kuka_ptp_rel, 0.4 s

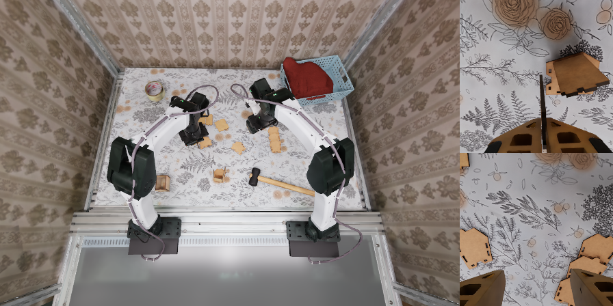R joints 28 121 105 -62 0 -2, 405 -95 105, 16 9 -98, 49 -87 0, 46. L joints -24 115 88 -64 -1 -50, 344 161 70, -1 1 -100, 45 -89 -2, 2. Camera 23 21 850, 33 0 -94, 2 -100 1

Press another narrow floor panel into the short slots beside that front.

R: GRIP(46.5)
L: PTP_REL {A1 0.15, A2 0.25, A3 0.23, A4 -0.28, A5 0.16, A6 -0.15}
L: GRIP(0.0)
